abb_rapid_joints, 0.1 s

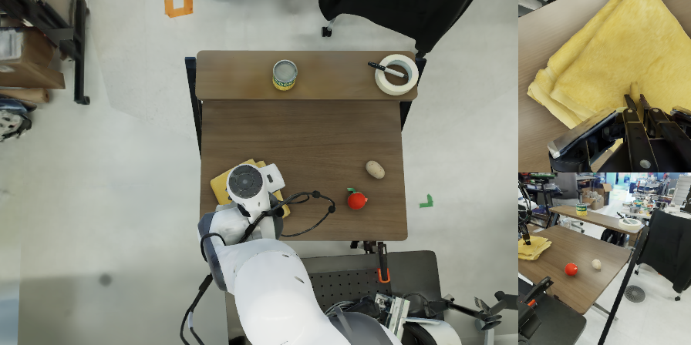R joints 38 43 -11 -117 18 159 35, 517 247 40, 0 0 -100, 37 93 0, 9. Camera 419 225 1095, 16 -1 -99, -2 -100 0
MoveAbsJ [38.0,43.2,-11.0,-117.1,17.9,159.4,34.5], vmax, fine, tool0;
g_MoveTo 8.8;

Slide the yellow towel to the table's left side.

MoveAbsJ [35.0,40.1,-11.3,-122.0,18.8,161.1,32.6], vmax, fine, tool0;
g_MoveTo 0.0;
